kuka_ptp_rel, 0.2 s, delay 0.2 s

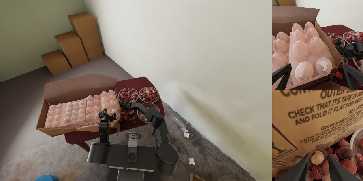R joints -61 0 80 -44 -53 32 18, 534 172 79, 17 80 -57, 98 -20 1, 36. L joints 7 -8 7 142 9 3 -80, 364 247 284, 93 2 -36, 3 -100 1, 99. Camera -110 -20 1204, 63 4 -78, 7 -100 1

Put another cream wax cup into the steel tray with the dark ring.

R: PTP_REL {A1 0.12, A2 -0.65, A3 0.37, A4 1.69, A5 0.50, A6 0.64, A7 -1.21}
R: GRIP(36.0)
